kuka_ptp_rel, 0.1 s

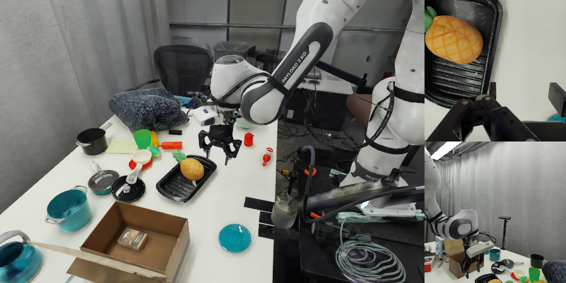R joints 2 4 6 -142 -3 152 -75, 494 65 153, 9 -1 -100, -99 8 -9, 63. Camera 352 686 686, 20 -79 -58, -97 -25 0

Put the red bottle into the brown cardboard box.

PTP_REL {A1 -0.68, A2 -1.13, A3 -0.78, A4 -1.41, A5 0.64, A6 0.04, A7 -1.94}
